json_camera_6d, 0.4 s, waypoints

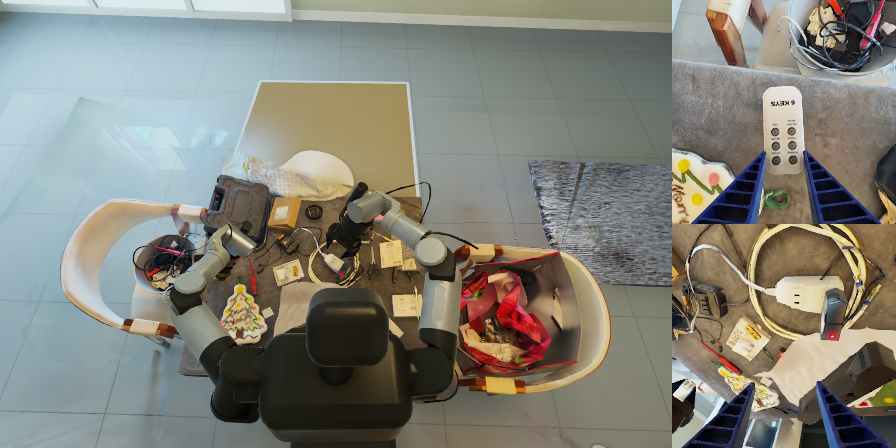R -3 98 1318, -34 49 80, 80 60 -3, 57. L -452 187 1407, -49 47 73, -13 -87 47, 37. Camera 1401, -1 -47 -88
{"right": {"position": [-0.003, 0.098, 1.318], "rotation": [0.495, -0.635, 0.593, 0.801, 0.598, -0.028], "gripper": 0.057}, "left": {"position": [-0.452, 0.187, 1.407], "rotation": [-0.862, -0.133, -0.489, -0.134, -0.871, 0.472], "gripper": 0.037}}

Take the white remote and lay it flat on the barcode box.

{"right": {"position": [-0.003, 0.098, 1.318], "rotation": [0.495, -0.636, 0.593, 0.801, 0.598, -0.027], "gripper": 0.056}, "left": {"position": [-0.406, 0.174, 1.418], "rotation": [-0.829, -0.455, -0.325, 0.247, -0.820, 0.516], "gripper": 0.000}}
